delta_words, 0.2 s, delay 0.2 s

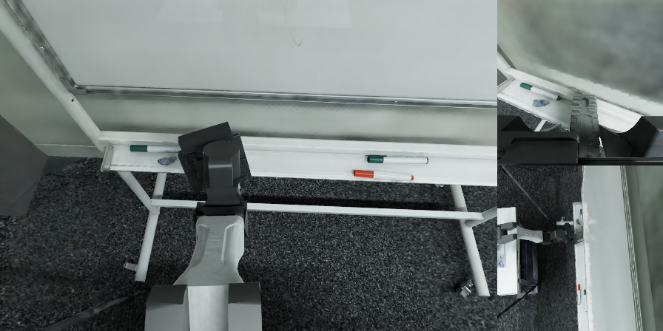R -65 637 320, -21 51 83, 95 -9 30, 73. Camera 695, 1 89 45, 100 -1 0

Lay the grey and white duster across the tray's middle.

R right 3 down 3 near 2 tipaway 0 open 1
